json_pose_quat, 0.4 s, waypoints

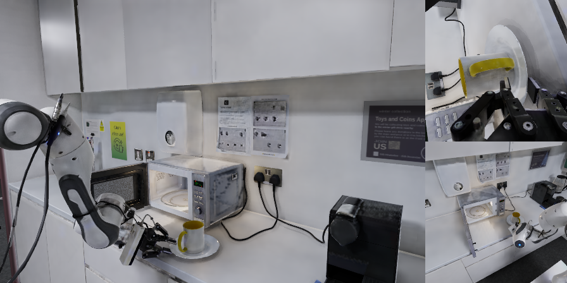R 580 -80 31, 73 -52 -44, -35 27 -90, 32. Camera -96 -770 551, 80 59 -13, 59 -81 -1
{"arm": {"position": [0.580, -0.080, 0.031], "rotation": [0.247, -0.383, 0.756, -0.469], "gripper": 0.032}}

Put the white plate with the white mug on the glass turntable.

{"arm": {"position": [0.593, -0.087, 0.030], "rotation": [0.240, -0.390, 0.757, -0.465]}}
